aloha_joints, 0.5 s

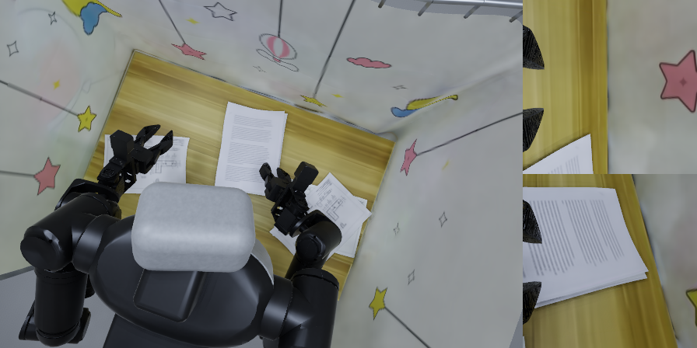R joints 28 -1 -3 -146 -67 78 -41, 275 -82 113, 49 34 -80, -1 -92 -39, 39. L joints 58 1 18 -157 12 44 -13, 269 274 156, 78 -9 -62, -8 -100 5, 38. Camera 176 -77 1125, 7 2 -100, 33 -94 0
[1.010, 0.020, 0.318, -2.740, 0.210, 0.768, -0.221, 0.41, 0.497, -0.011, -0.059, -2.551, -1.161, 1.366, -0.720, 0.42]

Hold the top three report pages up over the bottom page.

[0.987, -0.005, 0.275, -2.818, 0.436, 1.088, 0.061, 0.40, -0.006, -0.136, 0.170, -2.027, -2.023, 1.436, -1.521, 0.39]
